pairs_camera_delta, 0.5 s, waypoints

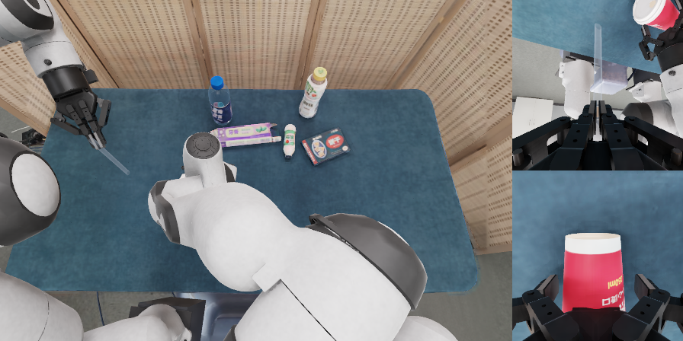R -171 63 870, -19 35 92, -16 91 -38, 85. L -360 -68 627, 33 90 27, 91 -38 16, 3. Camera 864, 1 -37 -93

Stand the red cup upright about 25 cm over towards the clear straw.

R: position x=-3 y=-2 z=+6 rotation rx=+0.6 ry=+0.4 rz=-0.2 grip=+1 | L: position x=+1 y=+0 z=-2 rotation rx=+0.1 ry=-0.2 rz=+0.0 grip=-3
